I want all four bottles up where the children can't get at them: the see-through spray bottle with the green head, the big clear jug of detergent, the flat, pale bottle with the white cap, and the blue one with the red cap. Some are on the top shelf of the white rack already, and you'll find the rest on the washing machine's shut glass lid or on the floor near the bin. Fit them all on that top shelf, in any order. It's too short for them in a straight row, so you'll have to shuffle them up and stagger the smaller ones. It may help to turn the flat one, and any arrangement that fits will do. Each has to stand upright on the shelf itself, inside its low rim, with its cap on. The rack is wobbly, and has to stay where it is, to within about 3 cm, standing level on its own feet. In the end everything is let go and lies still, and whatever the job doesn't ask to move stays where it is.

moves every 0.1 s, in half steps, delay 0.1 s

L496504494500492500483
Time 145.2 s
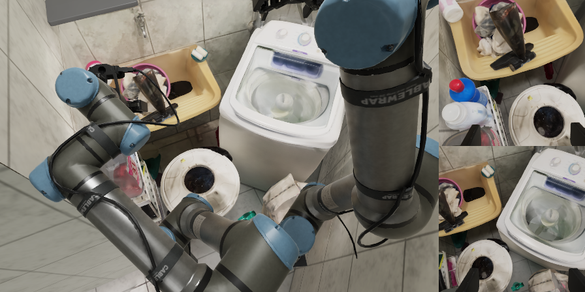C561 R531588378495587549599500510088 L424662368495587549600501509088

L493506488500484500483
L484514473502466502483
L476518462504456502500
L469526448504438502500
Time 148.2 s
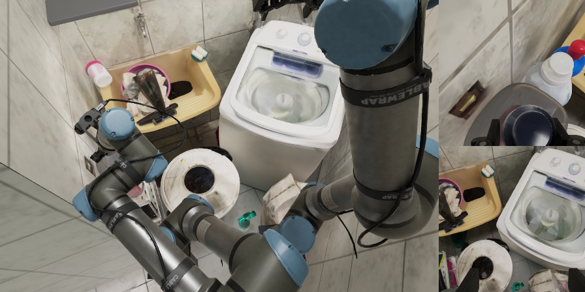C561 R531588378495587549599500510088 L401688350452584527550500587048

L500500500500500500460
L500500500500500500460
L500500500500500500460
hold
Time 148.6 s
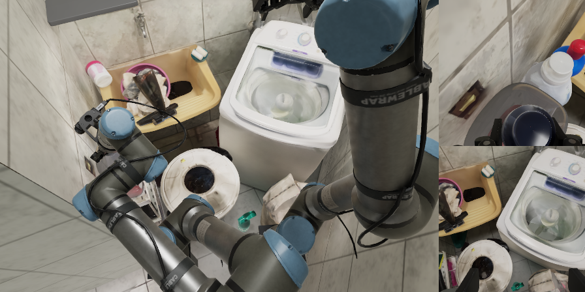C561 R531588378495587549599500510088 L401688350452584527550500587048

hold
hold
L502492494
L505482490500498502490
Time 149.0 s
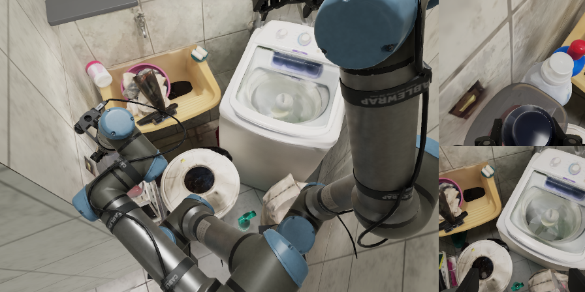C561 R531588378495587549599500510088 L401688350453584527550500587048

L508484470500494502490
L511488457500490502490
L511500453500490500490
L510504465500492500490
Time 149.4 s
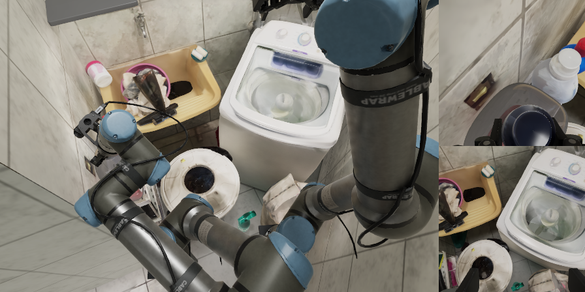C561 R531588378495587549599500510088 L403686343451584524545501589048

L503510480
L502510492
L498506500
L500500502
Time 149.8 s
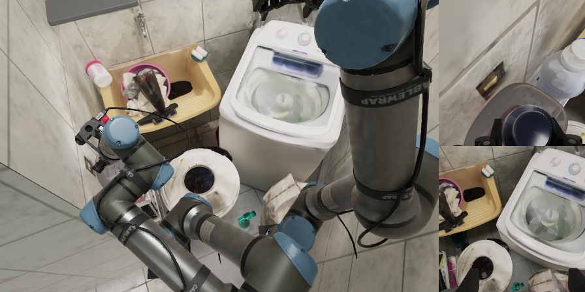C561 R531588378495587549599500510088 L404688341451584523544501590048

hold
hold
hold
L500498500500500500523
L500498500500500500523
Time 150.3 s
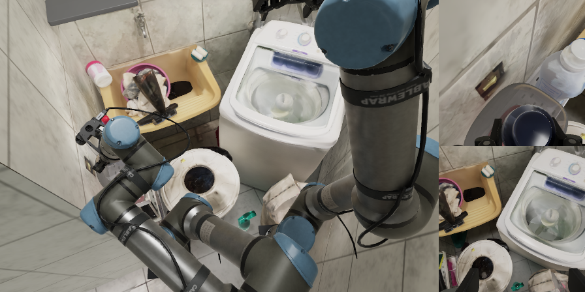C561 R531588378495587549599500510088 L404688341451584523544501590048

L500498500500500500523
L500500500500500500516
hold
hold
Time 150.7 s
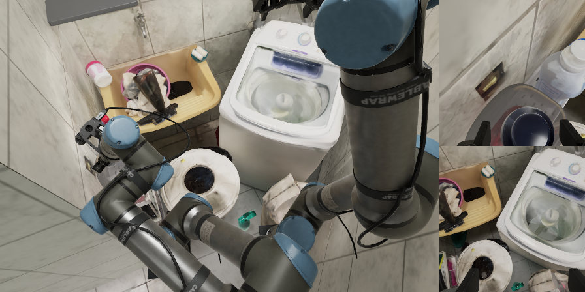C561 R531588378495587549599500510088 L404688341451584523544501590071

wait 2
L508486497
L514474493
L533444486
L543426481
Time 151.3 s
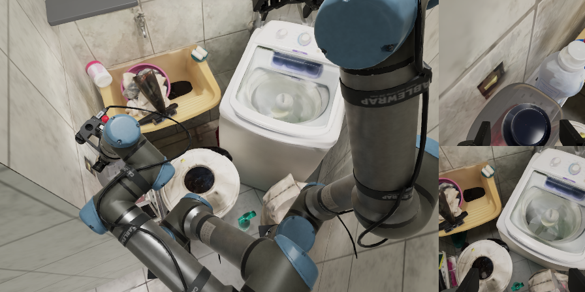C561 R531588378495587549599500510088 L406684340451584523544501590071

L543426513500478502474
L524458526502476504474
L520472563502458506475
L505490582501446508492
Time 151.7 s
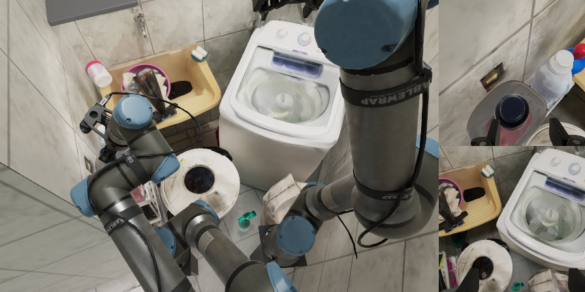C561 R531588378495587549599500510088 L411674343446582517531501595044

L499504618499428508500
L478528621499424508500
L472528619499424508500
L463534614498424508500
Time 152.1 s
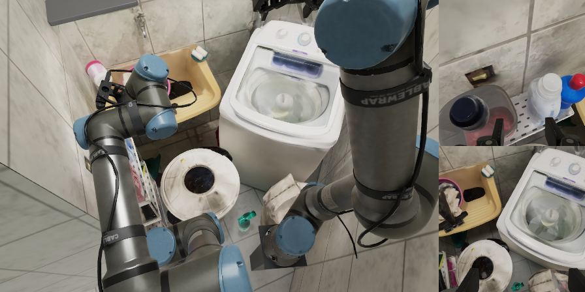C561 R531588378495587549599500510088 L409675364440580491485501599045

L459538612495426510500
L454542601496430508500
L452542595498434508500
L451540579498442506500
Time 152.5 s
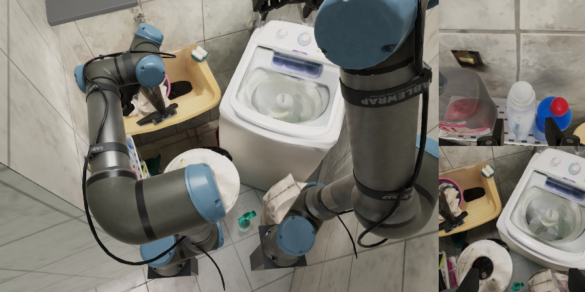C561 R531588378495587549599500510088 L402682383447576463444501583045

L454538569496448506500
L461530554496458504500
L467526546498464504500
L478520531498476502500
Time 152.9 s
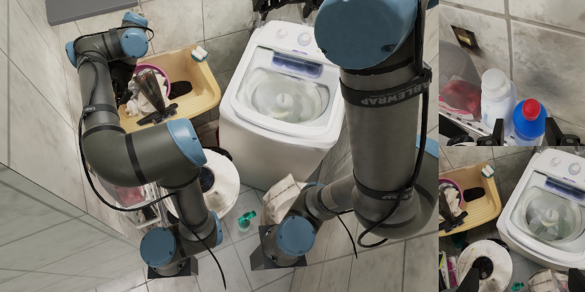C561 R531588378495587549599500510088 L395687393456574449424500565045

L485516521498482502500
L493508510498492500500
L496504504
hold
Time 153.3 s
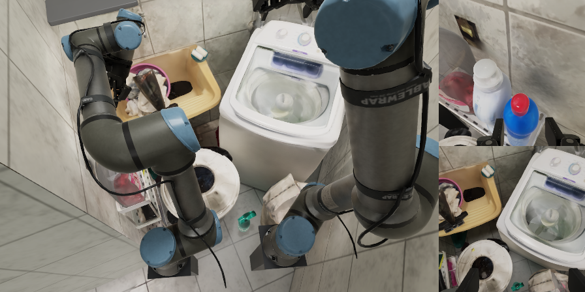C561 R531588378495587549599500510088 L392689396460573444418500558045

hold
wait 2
L495512492
L489522483
L480538469
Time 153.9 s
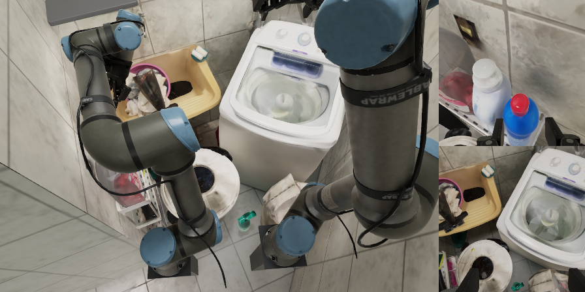C561 R531588378495587549599500510088 L391691395461573444418500557045

L474544460
L473548458
L476542462
L482530475
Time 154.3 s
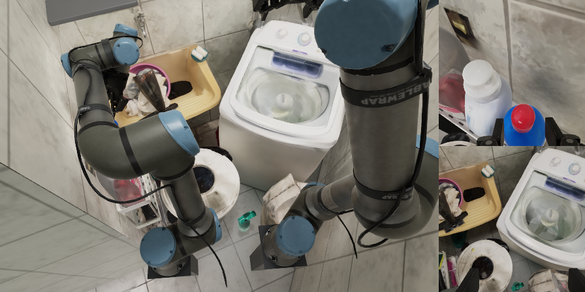C561 R531588378495587549599500510088 L387700389461573444418500557045

L487522481
L493510492502500500460
L496502494500500500460
L500496500500500500460
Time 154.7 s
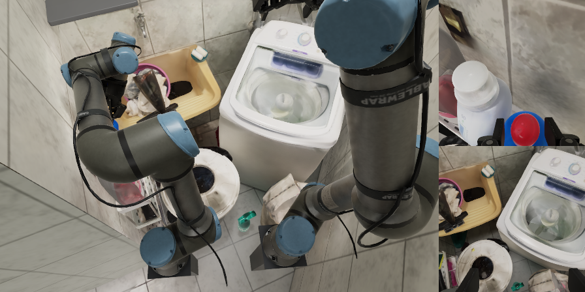C561 R531588378495587549599500510088 L385703386461573444418500557028

L500496500500500500473
L500498500500500500473
L500500500500500500473
hold
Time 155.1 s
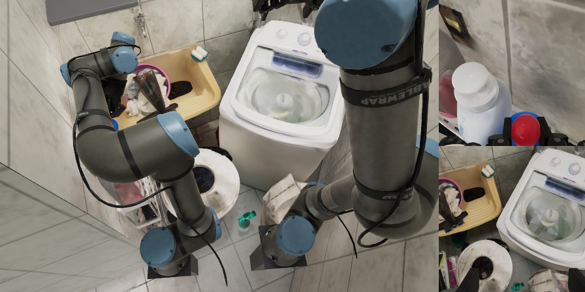C561 R531588378495587549599500510088 L385702386461573444418500557028

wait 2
L492492496
L484484493
L463484482
L447490475
L444498472
L455502477
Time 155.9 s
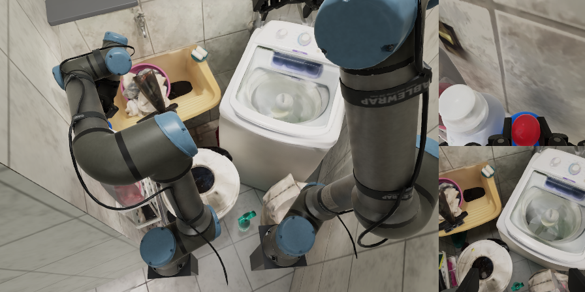C561 R531588378495587549599500510088 L377700382461573444418500557028

L477508487
L488512493
L498508500
hold
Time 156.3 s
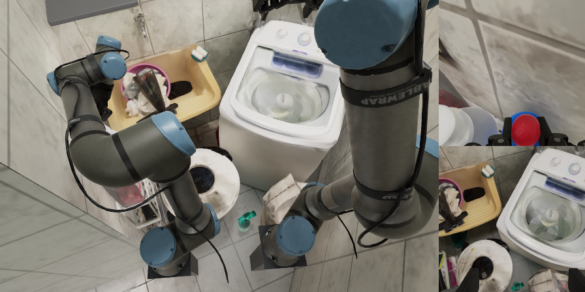C561 R531588378495587549599500510088 L374702381461573444418500557028

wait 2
L500502500
hold
L500502500500500500523
L500502500500500500523
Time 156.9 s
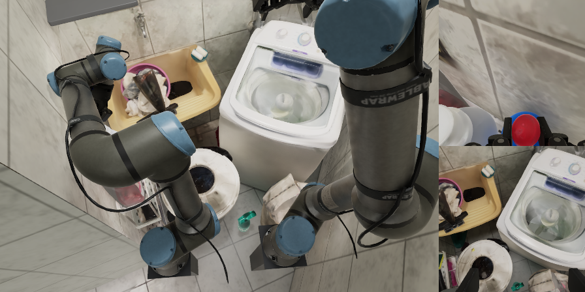C561 R531588378495587549599500510088 L374702381461573444418500557028

L500502500500500500523
L500500500500500500514
hold
hold
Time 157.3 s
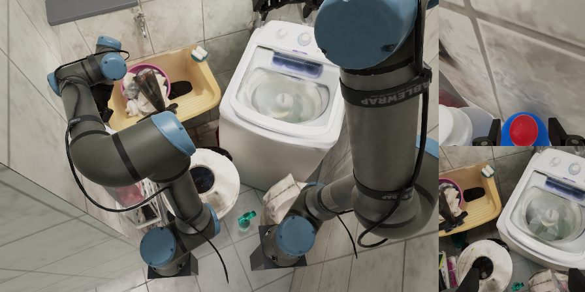C561 R531588378495587549599500510088 L374702381461573444418500557051

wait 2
L505490508
L511478517
L526454534
L535440546
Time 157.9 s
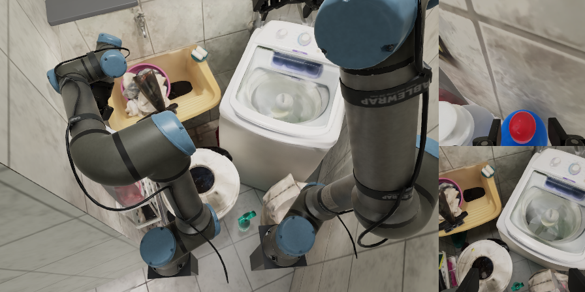C561 R531588378495587549599500510088 L376699383461573444418500557051

L546426537500524500518
L549426519500546498518
L543440487500568498517
L534454474502570498500
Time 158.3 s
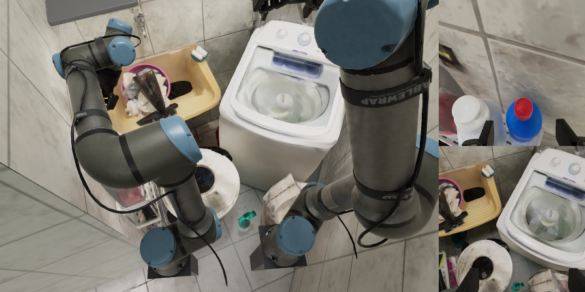C561 R531588378495587549599500510088 L384686388450573454433501574069

L527470458502574500500
L527470458502574498500
L527476456500574498500
L529480458500574498500
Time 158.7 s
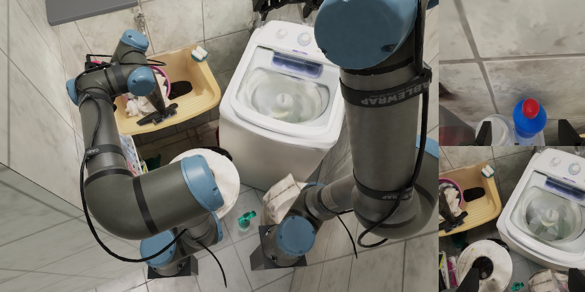C561 R531588378495587549599500510088 L389681380436574482474501597069

L529490458500572500500
L527494458502572498500
L524504461500568498500
L524508463500564498500
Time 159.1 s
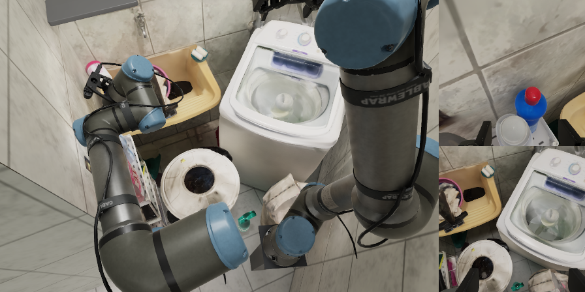C561 R531588378495587549599500510088 L394680373435575512519500598069

L522516469500554500500
L520518471502548500500
L515520477500538500500
L513518481500532500500
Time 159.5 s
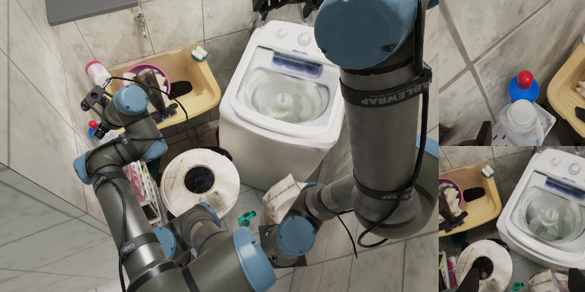C561 R531588378495587549599500510088 L397684368442575532548500587069

L509514489500522500500
L507510490500516500500
L504506496500508500500
L502502496
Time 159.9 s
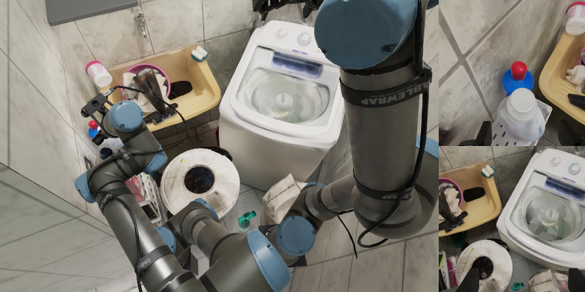C561 R531588378495587549599500510088 L398686366446575538558500581069

hold
hold
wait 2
L494512506
L485522513
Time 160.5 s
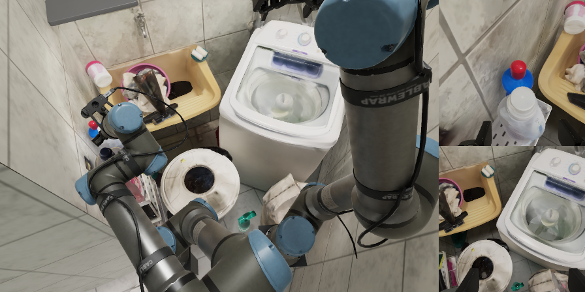C561 R531588378495587549599500510088 L398686366446575538558500581069

L471540522
L464550528
L462554528
L466548526
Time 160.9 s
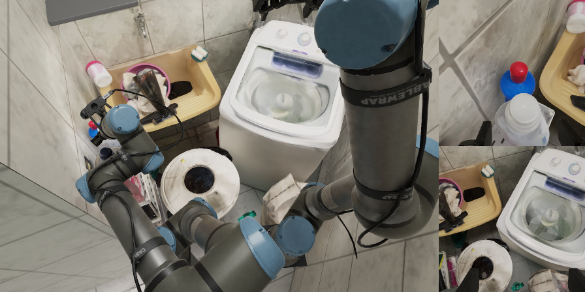C561 R531588378495587549599500510088 L393694370446575538558500581069

L475534516
L481526513
L492512505500500500460
L496506504500500498460
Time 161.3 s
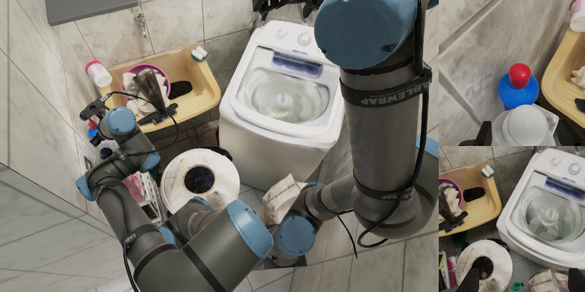C561 R531588378495587549599500510088 L389699373446575538558500581068

L500500500500500500460
L500498500500500500460
L500498500500500500460
L500498500500500500460
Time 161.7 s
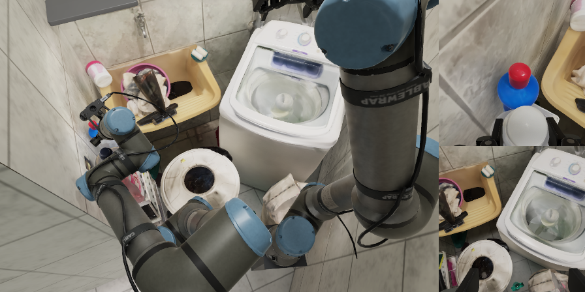C561 R531588378495587549599500510088 L389700373447576538558500581045

L500498500500500500460
hold
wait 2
L500492500500496500490
L500484500500490500490
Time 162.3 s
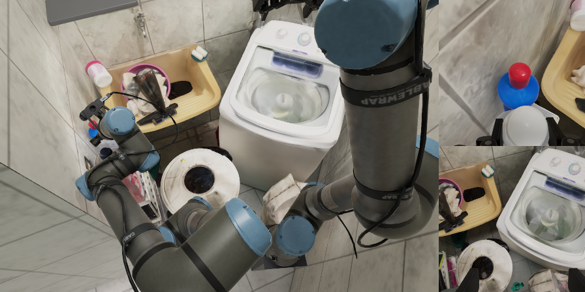C561 R531588378495587549599500510088 L389699373447576538558500582045

L500486500500474500490
L500496500500460500490
L502502502500450500490
L502502502500446500490
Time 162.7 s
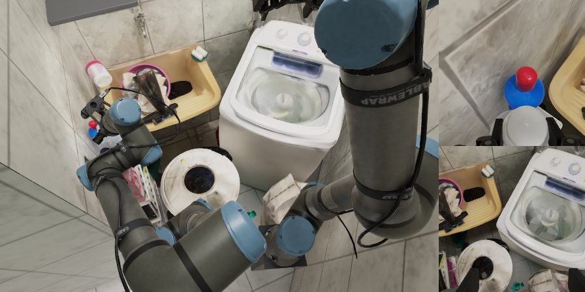C561 R531588378495587549599500510088 L389697373440576526539500592045

L502500502500446500490
L502502502500446500490
L504500504500448500490
L506502506500446500490
